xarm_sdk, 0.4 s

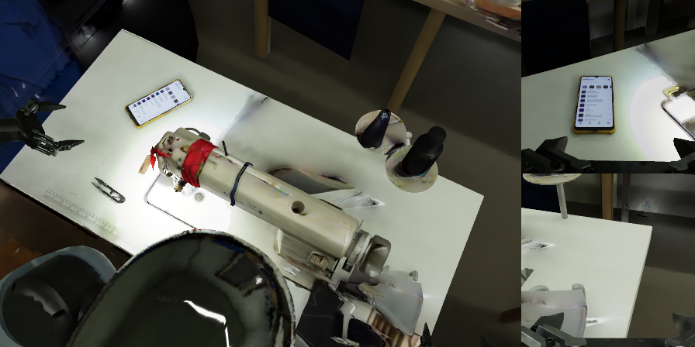R 292 -329 129, 76 23 -61, 27 -96 -1, 103. L 303 574 143, 71 -41 -57, -49 -87 0, 103. Camera 30 -53 1089, 35 19 -91, 48 -88 0
right.set_servo_cartesian([291.7, -328.5, 128.9, -178.7, -52.5, 14.9])
right.set_gripper_position(850)
left.set_servo_cartesian([303.0, 574.5, 142.6, 179.8, -55.0, -29.4])
left.set_gripper_position(850)

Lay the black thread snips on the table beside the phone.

left.set_servo_cartesian([282.9, 547.5, 128.3, 179.8, -50.8, -36.0])
left.set_gripper_position(432)
